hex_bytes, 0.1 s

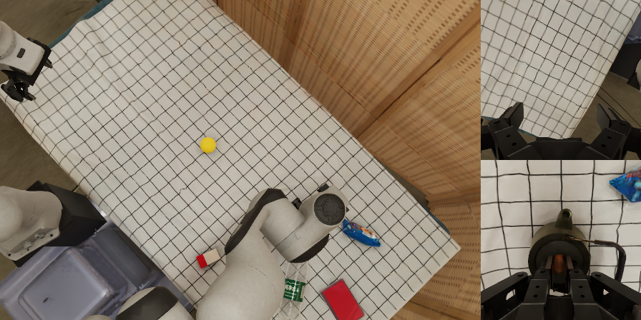R 191 1178 76, 0 100 -1, 63 0 -78, 13. L -503 949 407, 0 100 -1, -36 -1 -93, 85. Camera 1255, 0 98 21, 100 0 0

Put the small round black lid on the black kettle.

80180080E800800800FFF800800800800800800004
